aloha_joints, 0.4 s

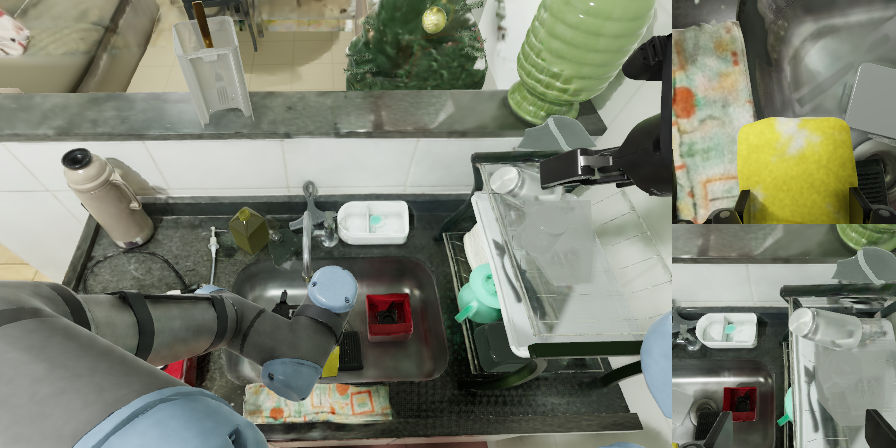R joints -73 -53 -112 -77 81 15, 374 -339 547, 49 -2 -87, -1 -100 2, 88. L joints -116 -111 -134 -33 95 -110, 294 4 58, -8 14 -99, 99 -11 -10, 64. Camera 83 -30 901, 55 -2 -84, -3 -100 1
[-2.032, -1.936, -2.334, -0.578, 1.656, -1.922, 0.73, -1.273, -0.929, -1.955, -1.348, 1.409, 0.261, 1.00]

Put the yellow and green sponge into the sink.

[-1.921, -2.339, -2.322, -0.099, 1.697, -1.770, 0.27, -1.273, -0.929, -1.955, -1.348, 1.409, 0.261, 1.00]
